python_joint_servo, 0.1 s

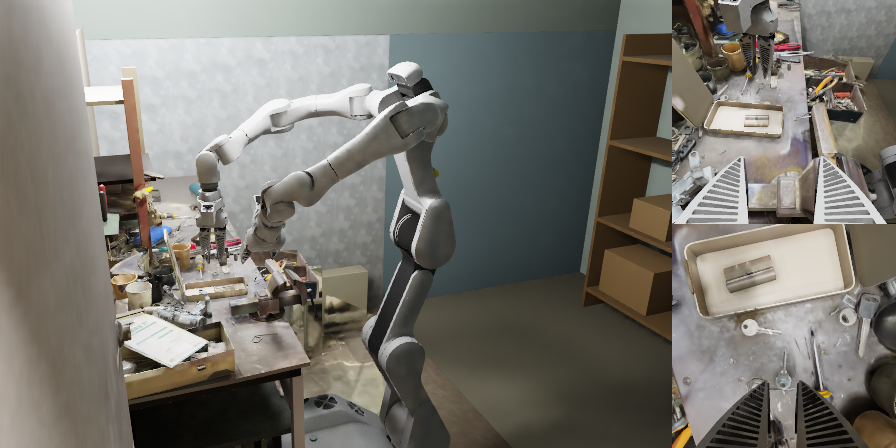R joints 13 -31 -100 -71 24 -52 61, 458 -180 57, 1 4 -100, 96 -27 0, 28. L joints -43 56 145 -84 -65 -11 -55, 385 150 185, 1 -70 -72, -100 -1 1, 75. Base. Camera 737 1709 863, -33 -88 -34, -94 35 0
right.servo_j([0.222, -0.538, -1.751, -1.235, 0.417, -0.913, 1.061])
right.gripper.move(0.028)
left.servo_j([-0.751, 0.976, 2.530, -1.474, -1.130, -0.194, -0.960])
left.gripper.move(0.075)
base.move(0.000, 0.000, 0.000)

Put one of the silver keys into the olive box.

right.gripper.move(0.030)
left.servo_j([-0.761, 0.988, 2.535, -1.477, -1.125, -0.197, -0.969])
left.gripper.move(0.076)
base.move(0.000, 0.000, 0.001)
